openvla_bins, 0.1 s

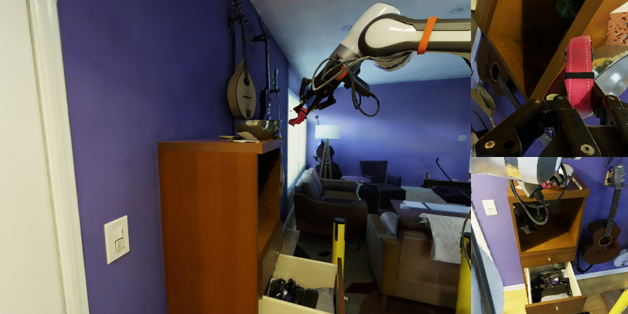R 235 -163 791, -52 69 50, -85 -49 -20, 28. Camera 643, -2 -99 -12

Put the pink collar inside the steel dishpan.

118 124 134 129 128 129 1
